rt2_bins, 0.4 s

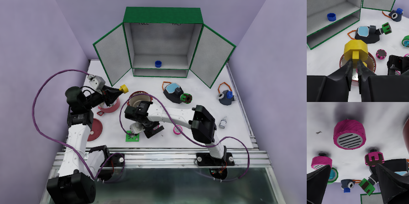R 193 16 81, 16 -16 -97, 87 48 6, 81. L 282 206 271, 63 -78 -6, -77 -63 8, 9. Camera -107 37 850, 49 0 -87, -1 -100 0

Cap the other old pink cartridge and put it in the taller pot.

0 140 116 130 144 129 47 3 128 128 128 128 128 128 255
